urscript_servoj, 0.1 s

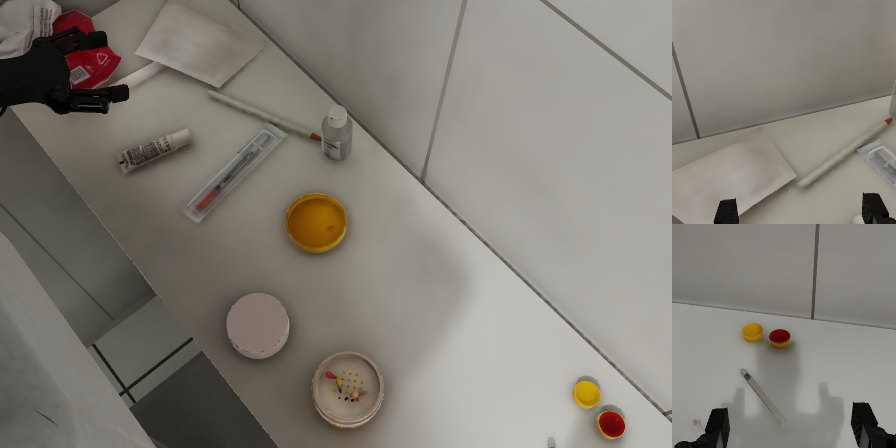R joints -70 15 33 -125 31 -9 28, 259 -334 102, 92 25 -29, 27 -96 1, 72. L joints 73 17 -33 -128 -34 -11 -29, 253 333 104, 94 -24 -26, -25 -97 0, 72. Camera 144 -191 699, 27 33 -90, 77 -64 0
servoj([-1.2170, 0.2684, 0.5674, -2.1827, 0.5336, -0.1518, 0.4949]) # right
rq_move(0) # right
servoj([1.2681, 0.2890, -0.5837, -2.2423, -0.5872, -0.1886, -0.5034]) # left
rq_move(0) # left

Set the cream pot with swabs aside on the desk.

servoj([-1.2187, 0.2906, 0.5604, -2.1885, 0.5086, -0.1507, 0.5144]) # right
